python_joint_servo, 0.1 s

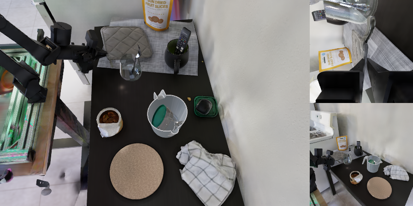R joints 45 84 8 45 21 102, 260 173 59, 82 31 -48, -45 -17 -88, 2. Camera 432 -410 714, 3 45 -89, 100 -7 0
arm.servo_j([0.783, 1.469, 0.138, 0.786, 0.364, 1.784])
arm.gripper.move(0.002)

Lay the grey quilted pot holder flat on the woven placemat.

arm.servo_j([0.786, 1.474, 0.138, 0.782, 0.368, 1.785])
arm.gripper.move(0.000)
